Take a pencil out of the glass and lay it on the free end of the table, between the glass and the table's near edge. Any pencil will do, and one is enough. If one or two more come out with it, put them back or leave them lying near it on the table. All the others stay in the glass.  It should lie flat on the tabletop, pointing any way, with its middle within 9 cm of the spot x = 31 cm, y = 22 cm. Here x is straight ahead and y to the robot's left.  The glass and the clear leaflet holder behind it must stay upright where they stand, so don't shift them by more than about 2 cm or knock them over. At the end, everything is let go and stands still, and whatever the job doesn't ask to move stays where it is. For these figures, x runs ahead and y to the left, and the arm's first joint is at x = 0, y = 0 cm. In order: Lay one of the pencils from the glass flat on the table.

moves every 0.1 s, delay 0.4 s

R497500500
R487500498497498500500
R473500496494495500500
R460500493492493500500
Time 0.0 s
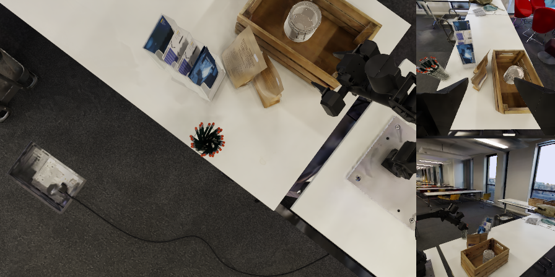C584 R570761324440565547561498579086

R449503489489491499500
R441507485488490498500
R436513480486490498500
R435518475486490497500
R435524470486490496500
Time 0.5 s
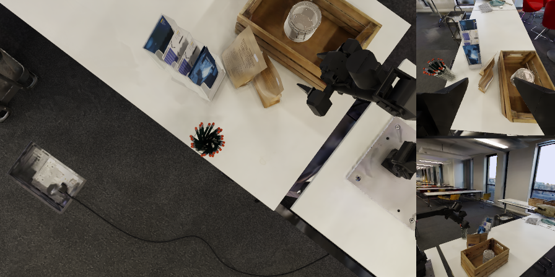C584 R558761323438569538555504583086

R439528466486490496500
R445530464487491495500
R454529465489492495500
R463527468491494496500
R473521475493495497500
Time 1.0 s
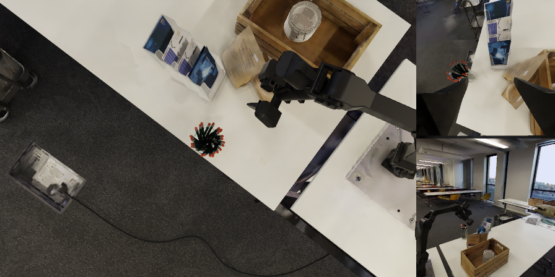C584 R526771311438578510542522588086

R485513484496497498500
R495505493
R499501499
hold
hold
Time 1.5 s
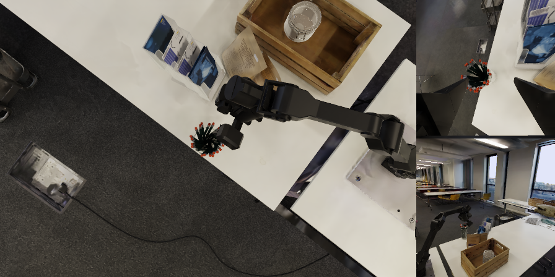C584 R507785296444583491535533588086

hold
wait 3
R500503499500501502460
R500507499500501503460
R500507500500501502460
R499505500500501501472
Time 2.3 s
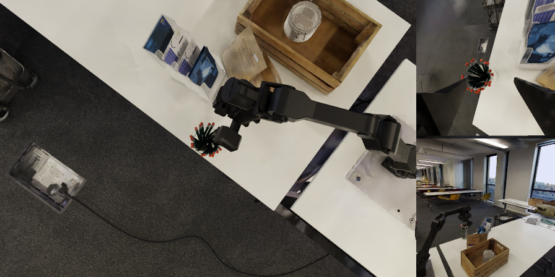C584 R507786295445583490534534588086

R499505499500501502493
R498505499
R498505499501501502500
R498504500501501502500
R499505499500501502500
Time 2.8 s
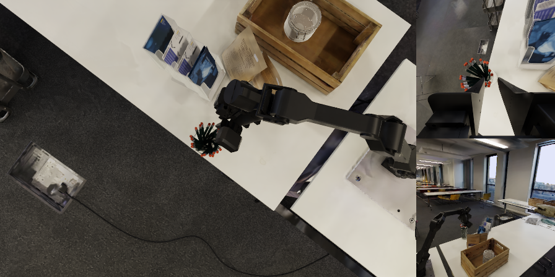C584 R506789295441581491534535587019

R499504500500501502500
R498504500
R498503499
R498504499
R497505500
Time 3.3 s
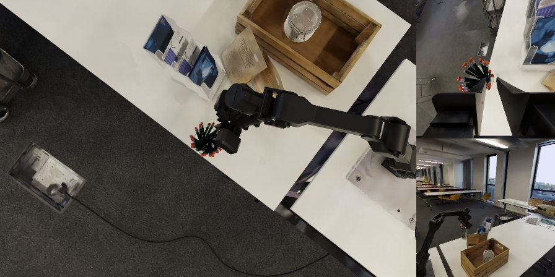C584 R506791295439579492534535587019

R497505500
R498504500500500501500
R498504500
R498504500
R498502500
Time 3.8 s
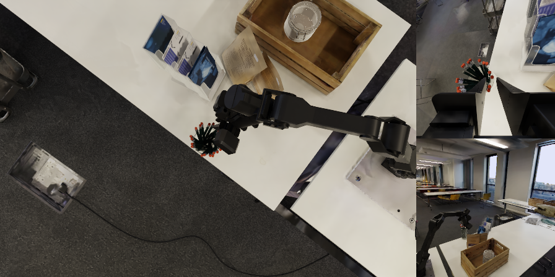C584 R505793295438578492534536587019

hold
hold
hold
hold
R499501500
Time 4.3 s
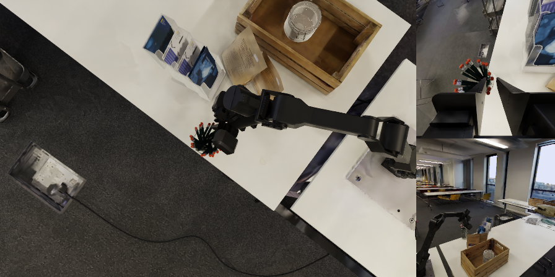C584 R504794295438578492534536587019

R499502500
R498504500
R498504500
R498503500
hold
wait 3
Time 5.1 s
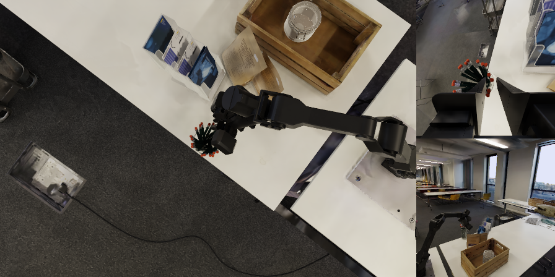C584 R503796295437578492534536587019

R500500500500500500480
R501500500500500500480
R500500500500500500493
hold
hold
hold
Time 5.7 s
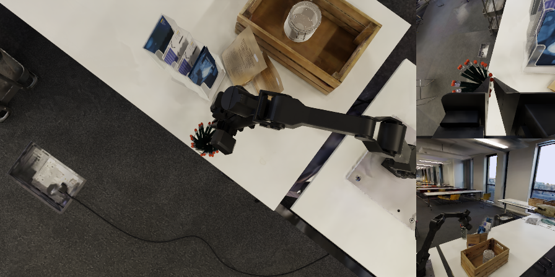C584 R503796294437578492534536587005

hold
hold
hold
hold
R501494501
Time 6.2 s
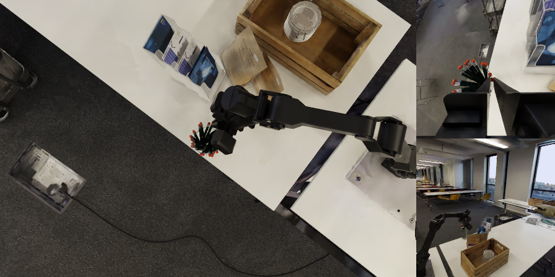C584 R503796295437578492534536587004

R503488503
R503485504
R503485504
R503485503
R503486503
R503487503500500501496
R504486504
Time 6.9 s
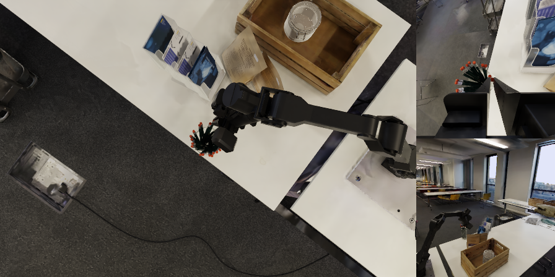C584 R504792296438578492535536587004

R504485503501500502496
R504484503
R504485503
R504485504500500502496
R504486504
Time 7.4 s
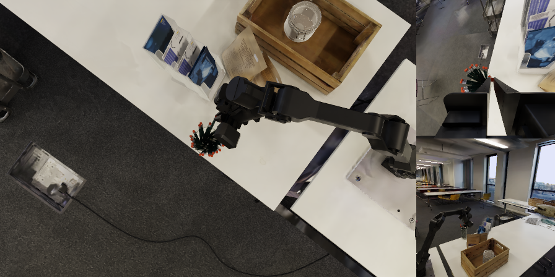C584 R505785298437577493535536587004

R504487504
R504485503501499502496
R505486503
R506486503500500503496
R506486503
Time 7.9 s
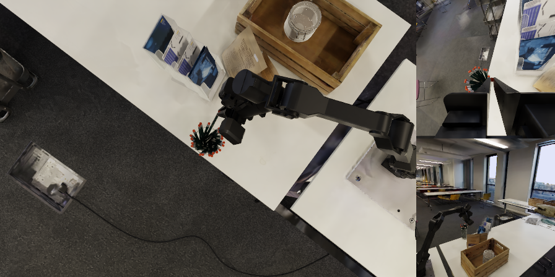C584 R507778300435576493534537587004

R506486503500500502496
R506485503501499502496
R506485503
R505487503501500502496
R506487503500500503496
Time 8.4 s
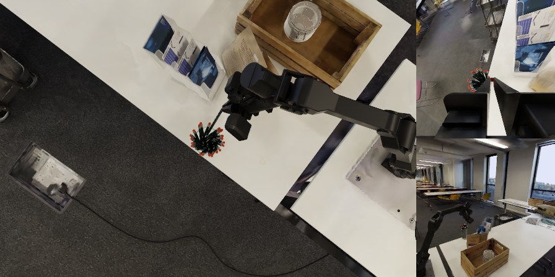C584 R510771302433574493533538587004

R506488502
R506486503500500502496
R506485503501500503496
R505490502
R505490504501500502496
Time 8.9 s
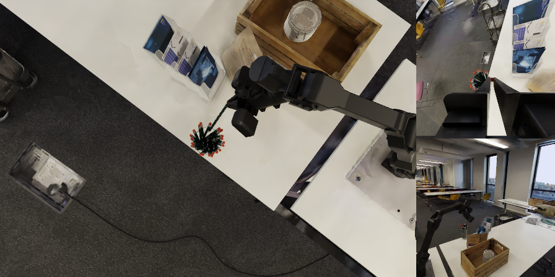C584 R512765303430571494531538587004

R505488505501500503496
R506486505501501503496
R506485506501501503496
R503491504
R503491505501501503496
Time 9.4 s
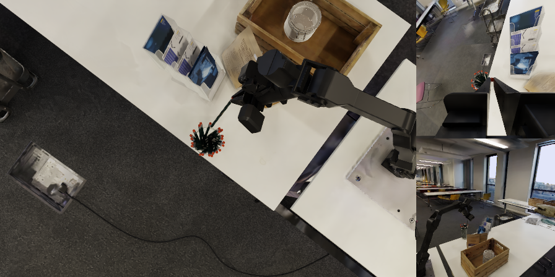C584 R514760305428569495530538587004

R504490508501502503496
R505488509501502504496
R505489508501502503496
R503494504
R501497501
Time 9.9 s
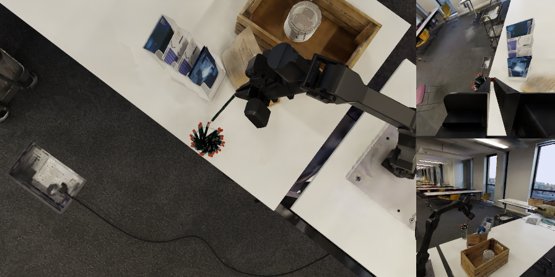C584 R516755308425566497530538587004

hold
hold
hold
R500502498500499500496
R499508496503497497496
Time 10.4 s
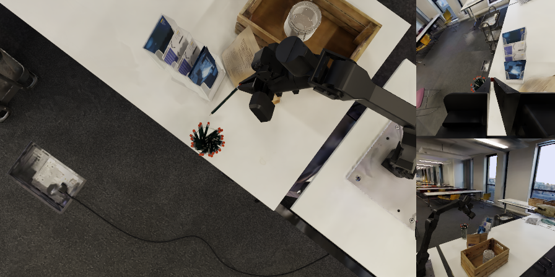C584 R518751311423563500531538587004

R498516491506494494496
R499524486510491491496
R500532483513489488496
R501537479516485485496
R504541476518482483496
R507543472519478482496
R511544471520475480496
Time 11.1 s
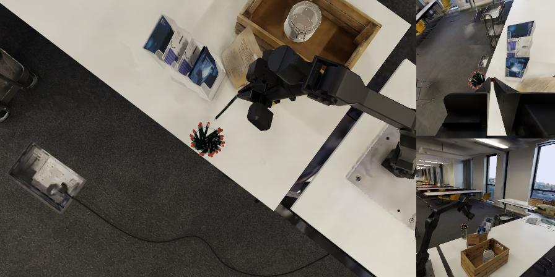C584 R518758306429570498525528593004

R515544470520472479496
R518543470521470478496
R521540472521468478496
R524536474520466477496
R525532476519465477496
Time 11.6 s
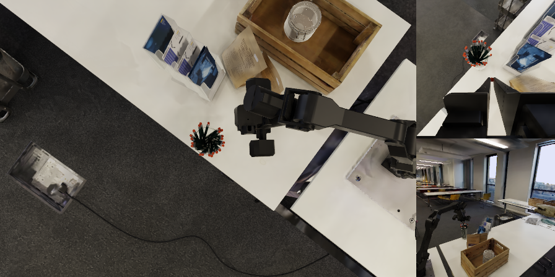C584 R522778293454589501490494599004

R525527479517466478496
R524523482516467479496
R522519485514469480496
R520515488512472481496
R517511490510475484496
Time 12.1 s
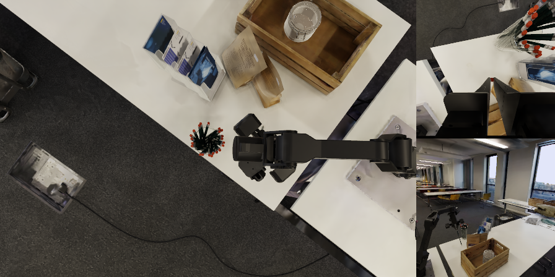C584 R534796279487598515432480571004

R514508493508480487496
R510505496506486490496
R505503498503492494496
R502501500501496497496
hold
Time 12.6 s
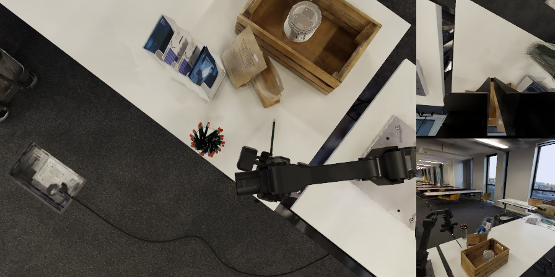C584 R544803272505594533403497525004

hold
hold
hold
R499505496
R499509492
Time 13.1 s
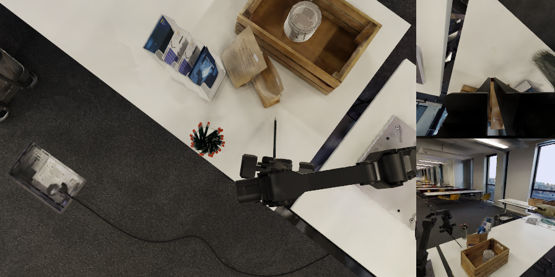C584 R546804271509592537401503515004

R499511489
R499511489
R499511490
R499511490
R498512490
R498512490
R499512490
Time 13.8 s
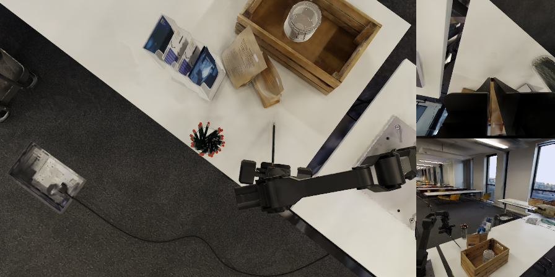C584 R545808267509592538401503514004

R500513491
R499513492
R499512492
R499513492
R499514492
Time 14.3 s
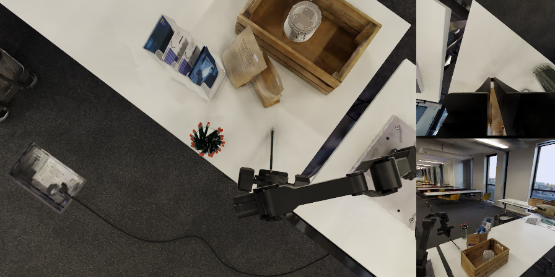C584 R545814263508592538401503514004

R499514493
R500513494
R500509496
R500508497
R500509496
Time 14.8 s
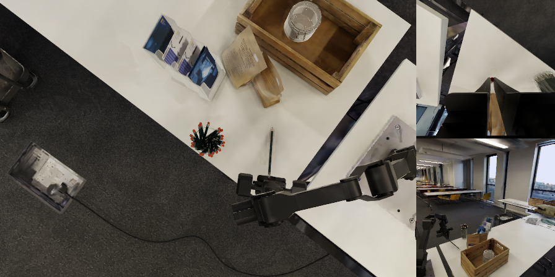C584 R544820259508592539401503514004

R500510497
R500511497
R500509497
R500508497
R500506498
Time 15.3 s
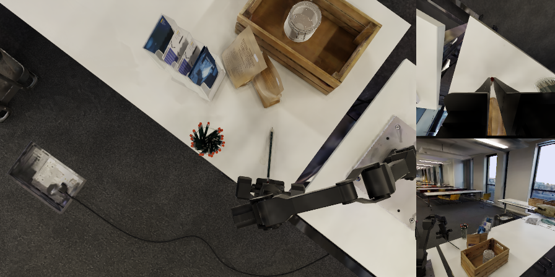C584 R544825257508592539401503514004

R500506499
R500506499
R501506499
R501505499
R501505499
